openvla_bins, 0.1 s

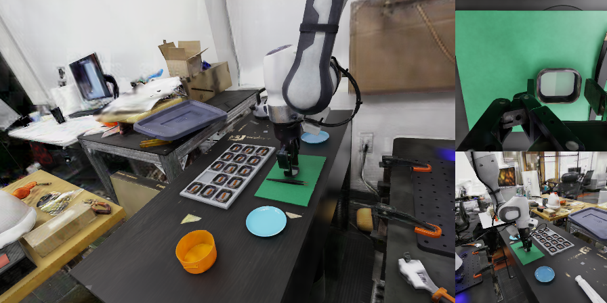R 196 51 725, 22 86 46, -49 51 -71, 58. Camera 450, -22 -86 -47

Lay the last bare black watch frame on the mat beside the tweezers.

127 124 126 128 128 128 168
